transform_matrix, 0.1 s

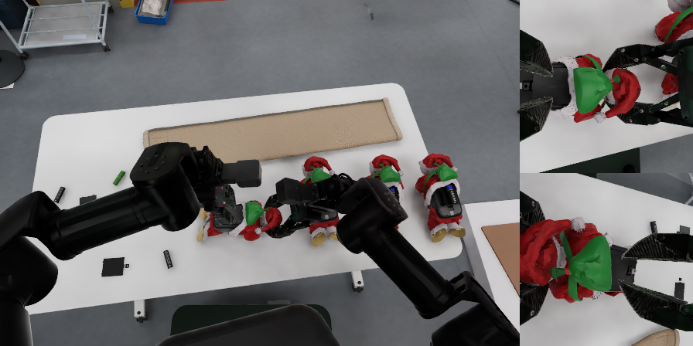R 399 -43 60, -4 64 -77, 100 7 0, 47. L 408 48 114, -9 -27 -96, -100 6 7, 27. Camera 152 -10 922, 41 -2 -91, -1 -100 1
right matrix: -0.053 0.998 -0.043 0.399 0.767 0.068 0.638 -0.043 0.639 0.001 -0.769 0.060; gripper: 0.047
left matrix: -0.043 -0.995 -0.086 0.408 -0.960 0.065 -0.272 0.048 0.276 0.071 -0.958 0.114; gripper: 0.027

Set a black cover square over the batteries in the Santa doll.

right matrix: -0.053 0.998 -0.043 0.399 0.768 0.068 0.637 -0.043 0.639 0.001 -0.769 0.060; gripper: 0.002
left matrix: -0.052 -0.995 -0.086 0.407 -0.967 0.072 -0.246 0.044 0.251 0.070 -0.965 0.118; gripper: 0.000
